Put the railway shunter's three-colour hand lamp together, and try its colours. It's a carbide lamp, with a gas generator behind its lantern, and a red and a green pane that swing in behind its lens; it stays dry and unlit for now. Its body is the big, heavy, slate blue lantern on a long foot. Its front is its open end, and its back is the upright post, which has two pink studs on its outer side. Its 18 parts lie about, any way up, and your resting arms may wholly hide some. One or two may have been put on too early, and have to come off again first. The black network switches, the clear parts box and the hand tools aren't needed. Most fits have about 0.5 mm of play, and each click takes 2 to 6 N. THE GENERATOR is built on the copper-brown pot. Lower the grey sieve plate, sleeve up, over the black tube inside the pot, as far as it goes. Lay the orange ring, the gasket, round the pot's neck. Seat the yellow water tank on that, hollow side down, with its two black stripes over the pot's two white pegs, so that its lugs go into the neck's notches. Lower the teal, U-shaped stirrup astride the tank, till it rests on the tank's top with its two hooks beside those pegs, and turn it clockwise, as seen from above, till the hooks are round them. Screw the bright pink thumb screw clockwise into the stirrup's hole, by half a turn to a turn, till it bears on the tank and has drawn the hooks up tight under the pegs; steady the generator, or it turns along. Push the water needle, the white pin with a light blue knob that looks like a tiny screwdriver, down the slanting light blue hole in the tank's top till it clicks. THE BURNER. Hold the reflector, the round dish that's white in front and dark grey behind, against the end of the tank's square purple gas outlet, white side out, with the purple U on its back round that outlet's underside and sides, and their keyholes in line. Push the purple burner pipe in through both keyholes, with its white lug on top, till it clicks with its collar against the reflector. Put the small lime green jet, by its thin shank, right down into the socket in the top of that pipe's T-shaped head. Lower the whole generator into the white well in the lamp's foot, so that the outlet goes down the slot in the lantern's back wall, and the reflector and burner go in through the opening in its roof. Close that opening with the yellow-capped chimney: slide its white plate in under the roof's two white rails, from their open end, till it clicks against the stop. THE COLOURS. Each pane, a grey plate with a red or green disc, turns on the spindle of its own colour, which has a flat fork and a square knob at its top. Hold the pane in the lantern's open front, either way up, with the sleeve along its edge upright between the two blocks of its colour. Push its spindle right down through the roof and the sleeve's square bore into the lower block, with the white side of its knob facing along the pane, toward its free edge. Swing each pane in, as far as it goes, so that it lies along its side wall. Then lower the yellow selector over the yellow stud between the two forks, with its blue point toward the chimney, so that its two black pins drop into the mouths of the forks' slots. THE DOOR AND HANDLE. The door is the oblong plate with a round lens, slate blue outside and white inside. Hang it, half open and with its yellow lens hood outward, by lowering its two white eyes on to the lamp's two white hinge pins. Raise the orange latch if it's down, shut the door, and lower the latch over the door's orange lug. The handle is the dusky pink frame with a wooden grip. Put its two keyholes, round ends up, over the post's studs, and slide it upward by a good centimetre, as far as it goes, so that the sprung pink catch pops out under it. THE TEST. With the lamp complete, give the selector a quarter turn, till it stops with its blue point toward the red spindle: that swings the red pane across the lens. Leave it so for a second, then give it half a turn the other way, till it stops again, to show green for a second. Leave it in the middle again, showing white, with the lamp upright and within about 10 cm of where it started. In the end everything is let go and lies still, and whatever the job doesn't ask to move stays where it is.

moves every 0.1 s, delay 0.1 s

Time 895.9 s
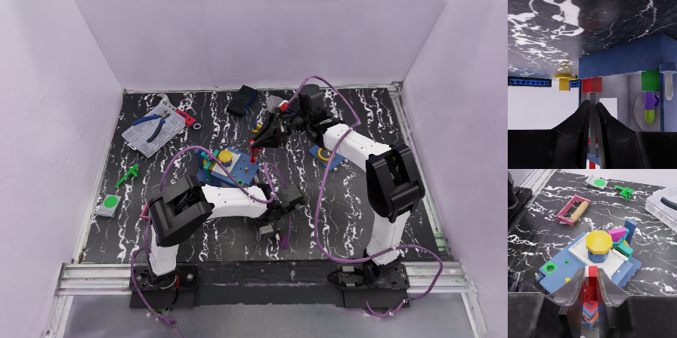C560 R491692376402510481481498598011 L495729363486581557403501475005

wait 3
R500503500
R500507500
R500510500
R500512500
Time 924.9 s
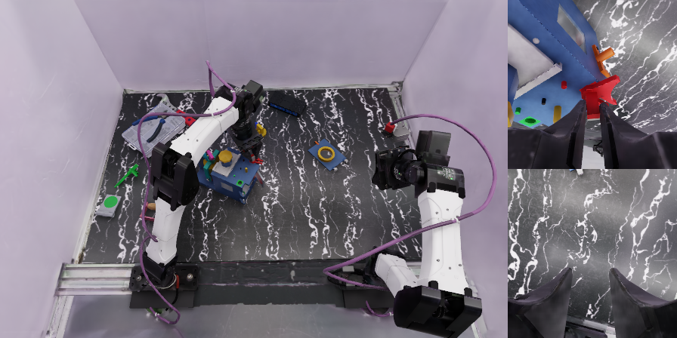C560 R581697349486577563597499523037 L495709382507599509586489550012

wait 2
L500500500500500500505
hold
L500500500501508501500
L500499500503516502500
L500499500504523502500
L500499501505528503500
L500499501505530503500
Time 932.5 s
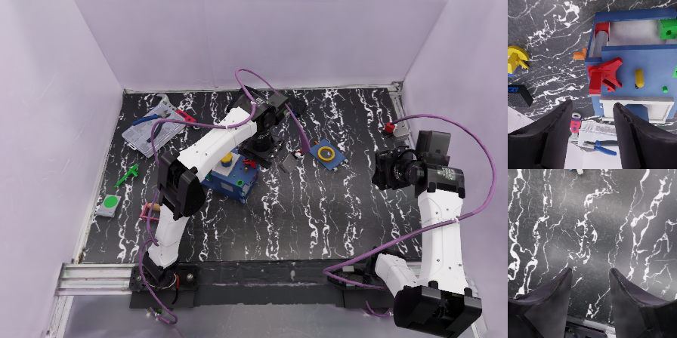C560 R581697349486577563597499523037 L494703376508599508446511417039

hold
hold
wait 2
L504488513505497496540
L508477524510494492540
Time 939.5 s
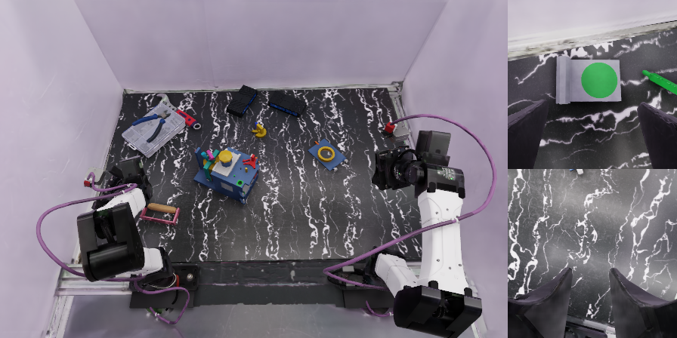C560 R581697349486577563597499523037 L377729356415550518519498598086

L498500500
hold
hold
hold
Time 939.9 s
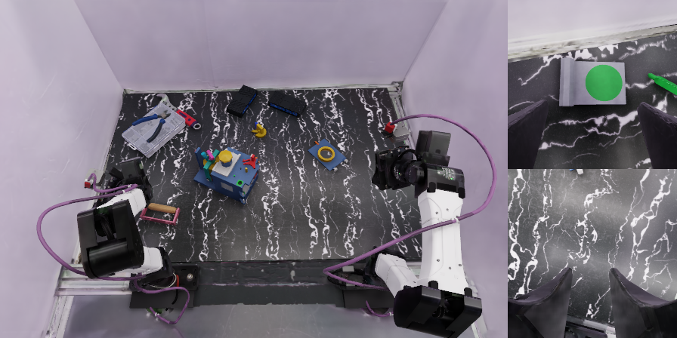C560 R581697349486577563597499523037 L377730356414549516518499598086

hold
L498507500
L494512501
L495512501
L495511503
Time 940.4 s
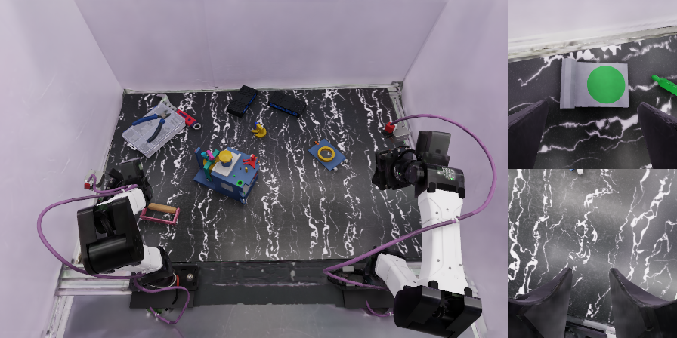C560 R581697349486577563597499523037 L375732355414549514516499599086

L497508506502503500500
L497509506502503500500
L499508505501503499500
L499507507501503499500
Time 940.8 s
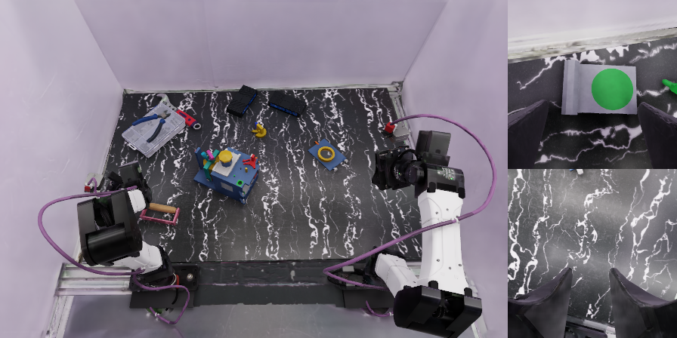C560 R581697349486577563597499523037 L374735354413548513515500599086

L498506508502503499500
L498508507501503499500
L498510506501503498500
L500508507501504498500
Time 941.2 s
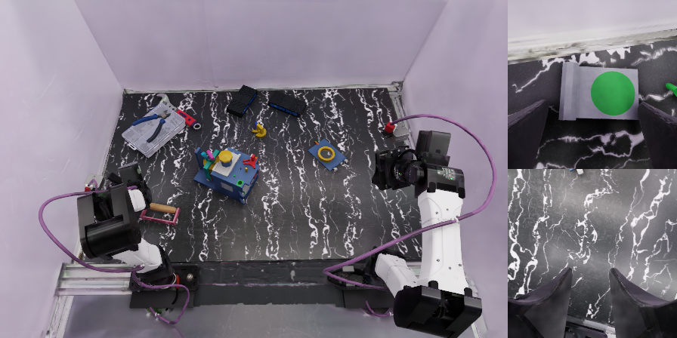C560 R581697349486577563597499523037 L372737355413547513515499599086

L501506505500504498500
L503506504499504497500
L504505503499504497500
L504505503499504497500
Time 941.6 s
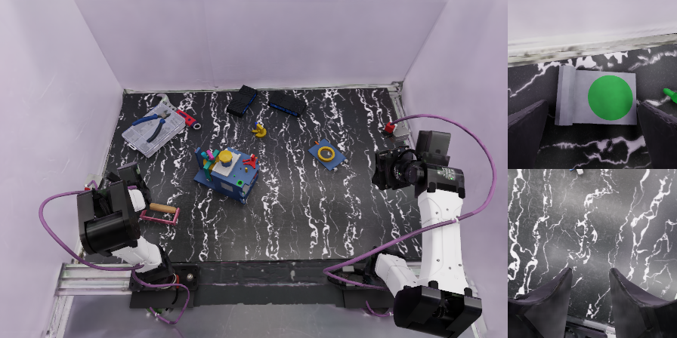C560 R581697349486577563597499523037 L371737356412546514514498599086

L505505503499504497500
L505505502499504497500
L504504501499503498500
L502502501
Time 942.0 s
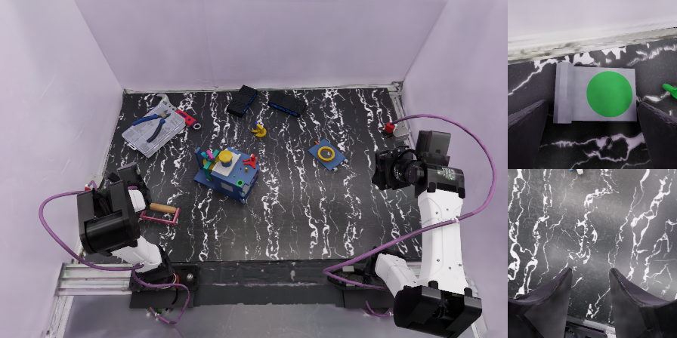C560 R581697349486577563597499523037 L372738356414548516517498599086

hold
hold
hold
L500500500500500500460
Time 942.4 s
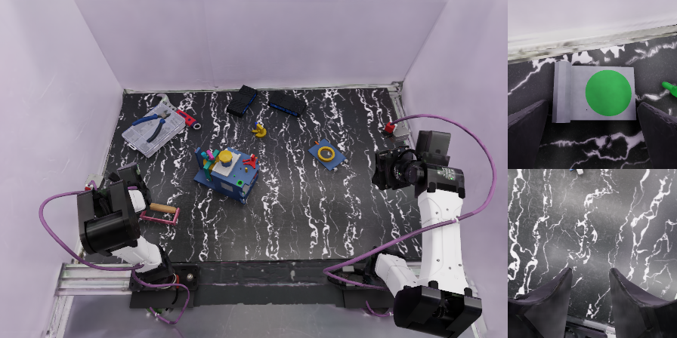C560 R581697349486577563597499523037 L372738356414548516518498598086

L499500499500500500460
L501493499500500500460
L503485500500500500460
L504478499500500500460
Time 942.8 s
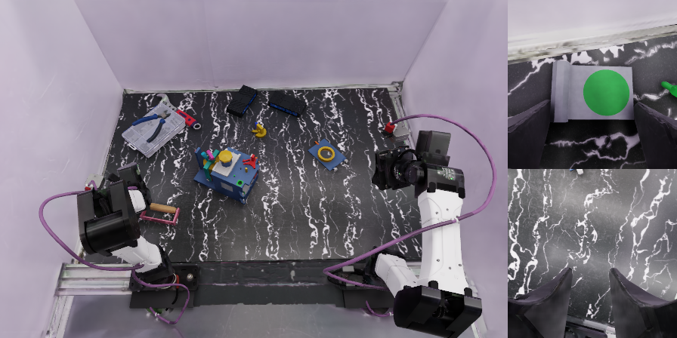C560 R581697349486577563597499523037 L372738356414548517518499598078

L504471500
L502474503
L500479506502498502490
L498485506503497502490
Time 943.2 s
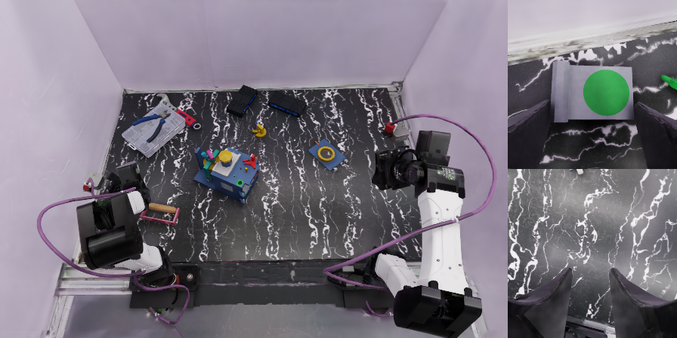C560 R581697349486577563597499523037 L374734355415550517520501598078

L497487505503497502490
L496486507504497503490
L495485509505497503490
L495485508505497503490
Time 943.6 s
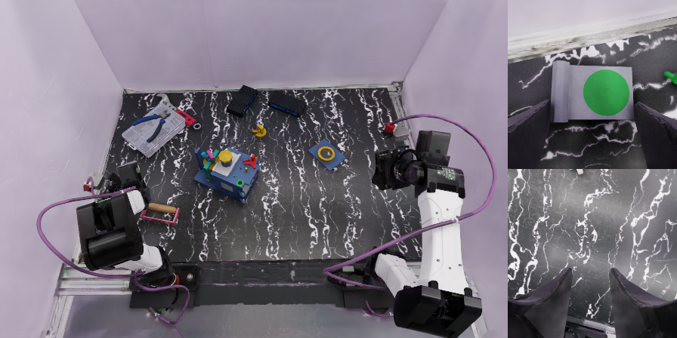C560 R581697349486577563597499523037 L375734354415551516520502598078

L496489504504497503490
L497493500502498502490
L498497498
L499499498
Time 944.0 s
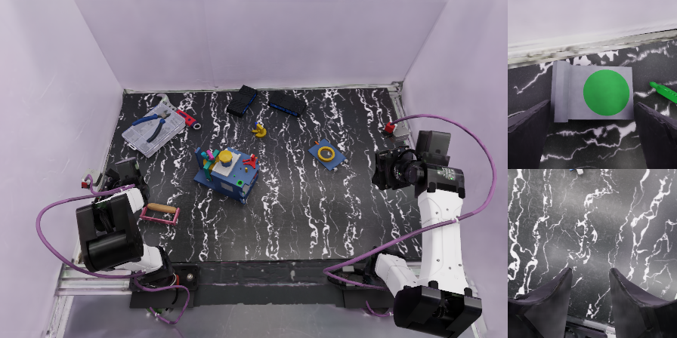C560 R581697349486577563597499523037 L374731357414549516518498598078

hold
hold
hold
R500500500500500500494 L505494506500502499490
R500500500500500500494 L511487513502504499490
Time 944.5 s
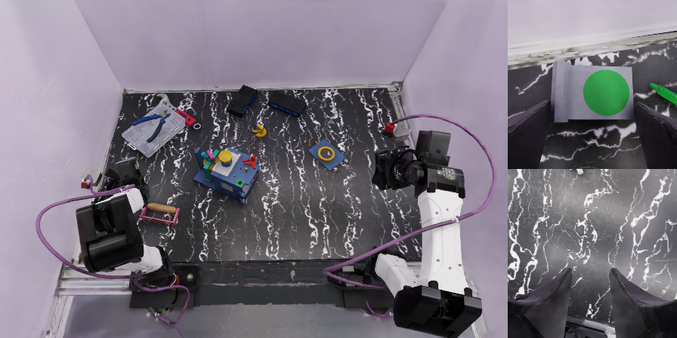C560 R581697349486577563597499523037 L374731356414548516517498598078

R500500500500500500495 L519480523503508498490
L524477531505510497490
L528479532504511495490
L521488522502508495490
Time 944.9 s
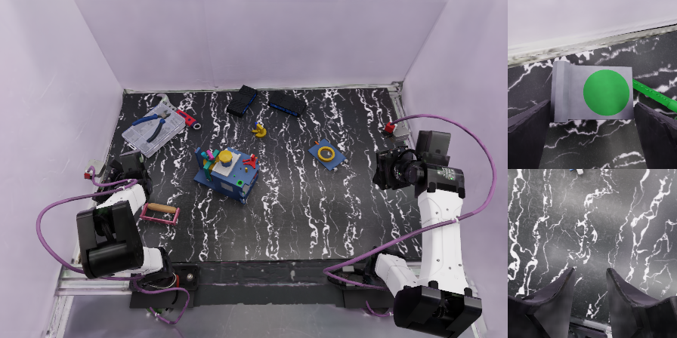C560 R581697349486577563597499523031 L379724364415547524525494597078

L525491521502510494490
L528491521502511493490
L535487529503514492490
L529488526504512493490
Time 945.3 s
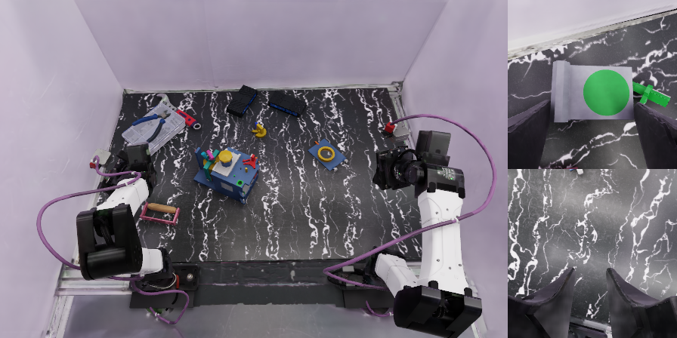C560 R581697349486577563597499523031 L385719370419549532533492594078

R496494502500500502500 L530489524504512493490
R493487503499499504500 L533491521503513492490
R490481505499499505500 L540487525503515492490
R491481505499499505500 L532488522503512493490
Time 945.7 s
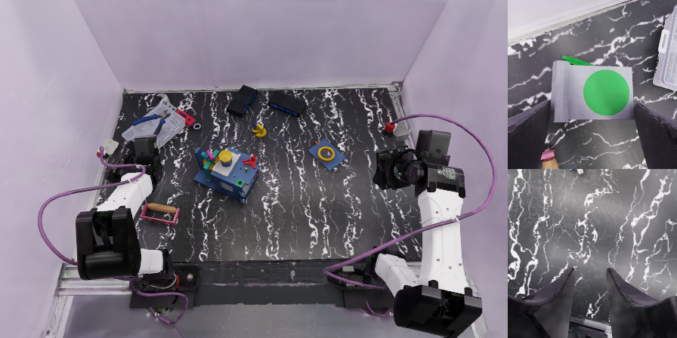C560 R581696350486577562597499523031 L394715377425551543542487590078

R483479507497499509500 L533487521503512492490
R476479508494498513500 L535488518503513492490
R469474511493497517500 L543486521503515491490
R475479508495498514500 L536488518503513492490
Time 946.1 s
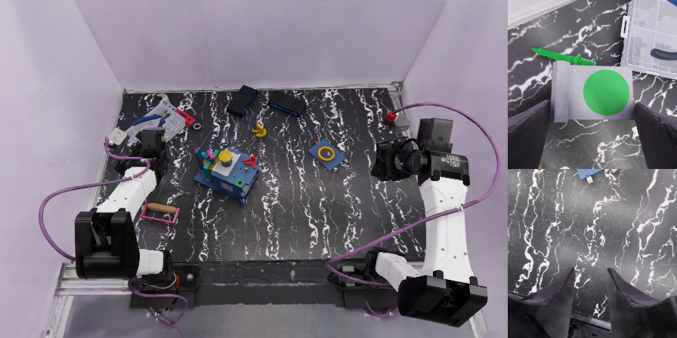C560 R577690353480577560597506524031 L403710383432552552551482584078

R473483505493499515500 L537487516503513492490
R471483504492499516500 L538488514502513492490
R467479508491498518500 L546485515503516491490
R473484507493499515500 L538486514503513492490
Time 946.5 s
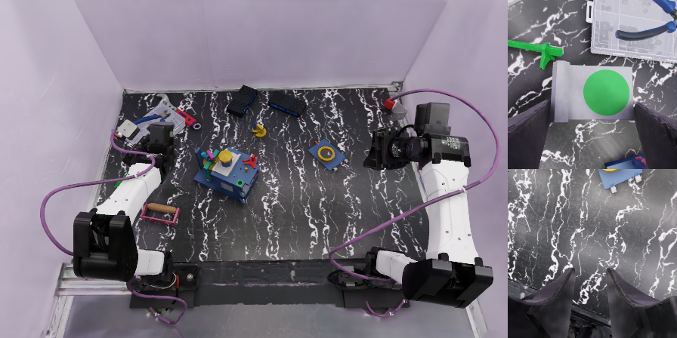C560 R571686356471577556595517525031 L412707387439553559558479579078

R472485505492499515500 L538486512503513492490
R470485504491499515500 L540486510502514492490
R466481507490498517500 L548483510502516491490
R473485505491498514500 L540486509502514492490
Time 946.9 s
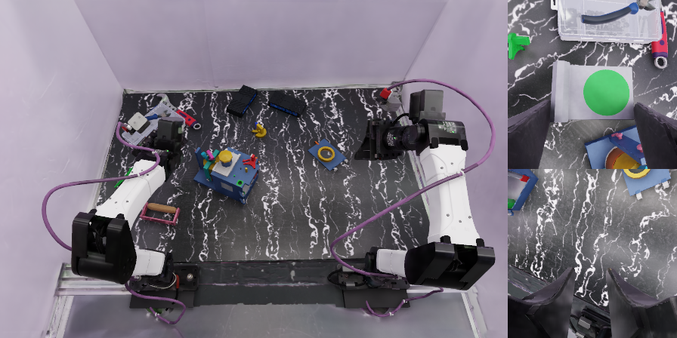C560 R564682359461577551592530525031 L422702390449554567565474571078

R472487503490499514500 L540485507502514492490
R471486503489499514500 L542486504501514491490
R466484505488498516500 L550482504502516491490
R472486503490499513500 L541484504502514491490
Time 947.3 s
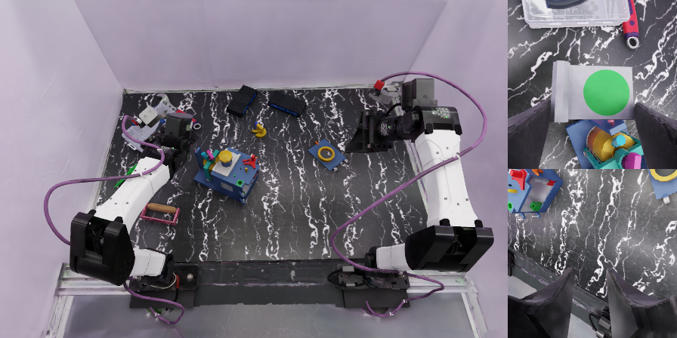C560 R556678362451575543587544523031 L435697392462555574573469561078

R472488502489499514500 L541485502502514491490
R470487501488499514500 L541486499501514491490
R466484504487498515500 L549481498501516491490
R472487502489498513500 L543483499502514492490
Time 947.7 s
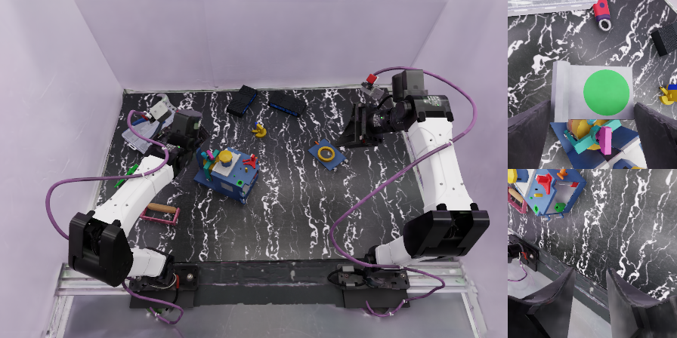C560 R550676364443574537582554519031 L444693392471556578577465553078

R472489500487499513500 L542483497501514492490
R471488499486499513500 L542485494500515492490
R466486501485498514500 L549482491500517491490
R471488500488498511500 L541484494501515491490
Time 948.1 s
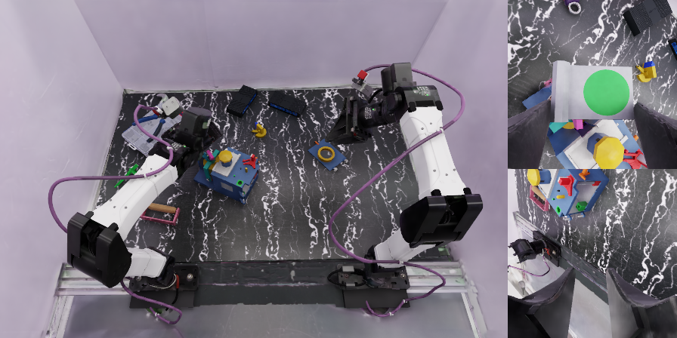C560 R542673367435570528575564513031 L458688391486555582581460542078

R472490499486499511500 L541485491501515491490
R471489498485499511500 L542485489500515491490
R467487500484498513500 L550480486500518491490
R472490499486498511500 L542480489501515491490
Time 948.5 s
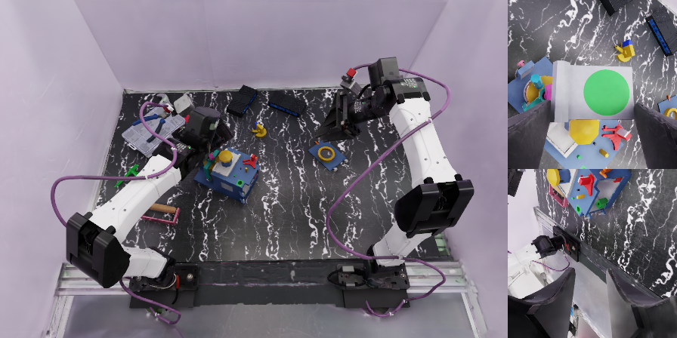C560 R534671369429567520570571507031 L468684388498556583584455532078

R472491497485498511500 L540482487501515491490
R471490496485499511500 L540486484499515492490
R466488497483498511500 L547483479499518491490
R471490497486498510500 L540482483500515491490
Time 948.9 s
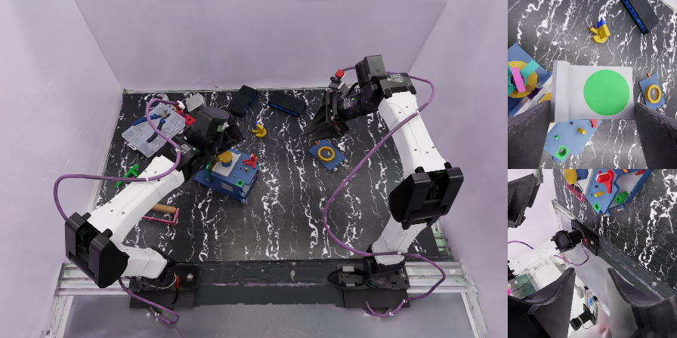C560 R528670370424564513565576499031 L477680384509555583585452523078

R471491498486498509500 L538484483500515491490
R473493496486499508500 L534488482499514492490
R472492497487498508500 L536486480500515492490
R473492497488498508500 L534484481500514492490
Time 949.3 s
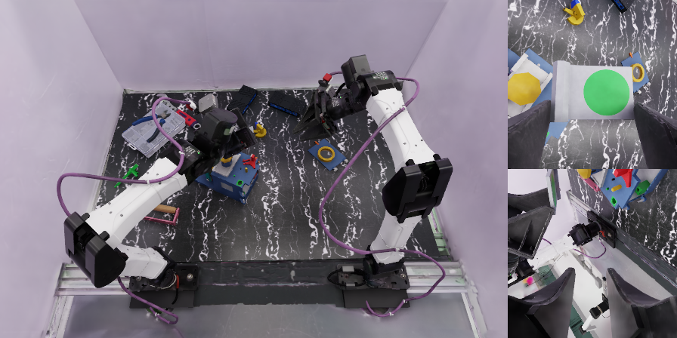C560 R521670370420561504560579490031 L487677379521554581584448513078

R477492499490498507500 L530485484500512492490
R484491499493499506500 L523487488500510493490
R485491498495499506500 L520491490500509493490
R486492497496499505500 L518493490500509494490
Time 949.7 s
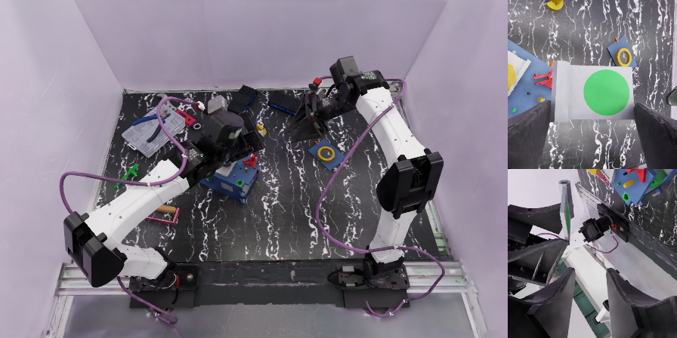C560 R515669370418557497557580482031 L494675374531554578583445505078

R485494496496499505500 L519494490500508494490
R485496495495498504500 L519496489501509494490
R486498495494498504500 L519497490501508494490
R487500494494498504500 L518498491501508494490
